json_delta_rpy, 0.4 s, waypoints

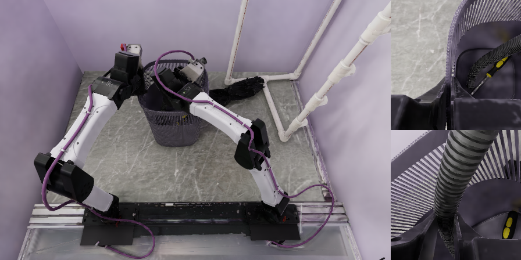R 460 57 248, 92 -18 -34, -34 -80 -49, 20. L 398 193 283, 80 -4 -60, 0 -100 6, 5. Camera -183 19 943, 51 -3 -86, -1 -100 3

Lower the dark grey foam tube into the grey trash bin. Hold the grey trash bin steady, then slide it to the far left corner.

{"right": {"position": {"x": -0.8, "y": -0.2, "z": 0.7}, "rotation": {"roll": 0.2, "pitch": 0.2, "yaw": 0.0}, "grip": 0.00}, "left": {"position": {"x": -2.7, "y": -1.2, "z": -3.8}, "rotation": {"roll": -0.4, "pitch": 1.2, "yaw": -0.1}, "grip": 0.00}}
